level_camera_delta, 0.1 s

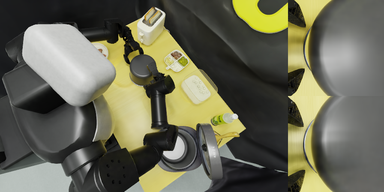R 52 949 384, -22 90 37, 85 -1 53, 92. L -59 951 552, 23 90 -37, -85 0 -53, 92. Camera 979, 0 96 28, 100 0 0

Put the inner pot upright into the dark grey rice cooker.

R494512502500500501500 L501511497500500500500
